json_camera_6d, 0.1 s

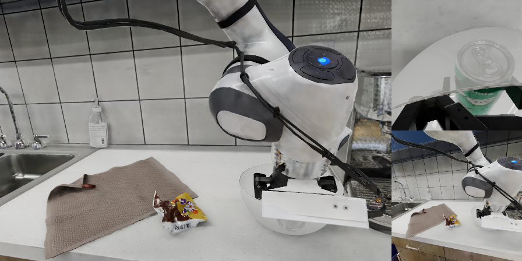R 195 157 507, 17 68 72, -97 0 23, 71. Camera 333, -6 -96 -26
{"arm": {"position": [0.195, 0.157, 0.507], "rotation": [-0.159, 0.736, -0.658, -0.972, -0.002, 0.234], "gripper": 0.071}}

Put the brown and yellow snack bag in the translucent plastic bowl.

{"arm": {"position": [0.194, 0.156, 0.507], "rotation": [-0.160, 0.736, -0.658, -0.972, -0.002, 0.234], "gripper": 0.072}}
